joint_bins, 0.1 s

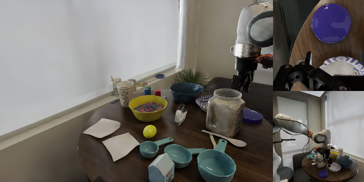R joints -9 -10 -6 -128 -2 117 -6, 470 -128 90, -1 0 -100, 10 99 0, 88. Camera 301 620 408, 68 -62 -38, -70 -71 -8

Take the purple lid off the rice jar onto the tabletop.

done
